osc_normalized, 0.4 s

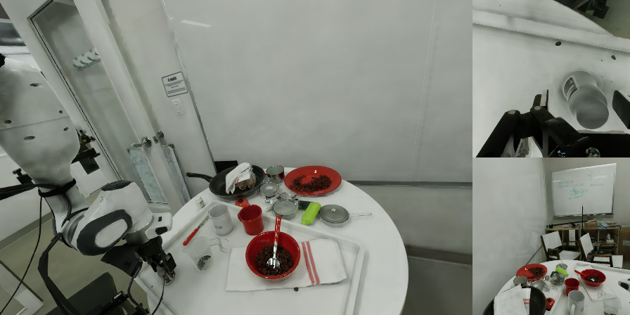R 320 96 47, -1 1 -100, -31 95 1, 67. Camera 290 -461 566, 57 72 -39, 70 -68 -24

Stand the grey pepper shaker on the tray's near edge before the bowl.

[-0.001, 0.002, 0.001, 0.000, 0.000, 0.000, -0.64]
